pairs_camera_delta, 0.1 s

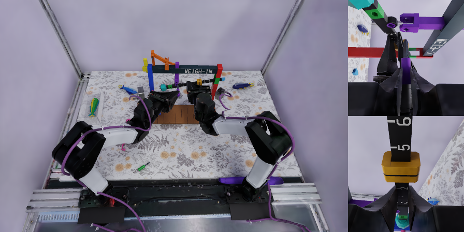R 74 -147 920, -2 -81 58, 19 57 80, 16. L 6 -97 861, 47 -72 51, 1 -57 -82, 12. Camera 899, 2 -57 -82

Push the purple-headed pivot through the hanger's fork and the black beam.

R: position x=+0 y=+0 z=-2 rotation rx=+0.1 ry=-0.2 rz=-0.1 grip=-16 | L: grip=-12
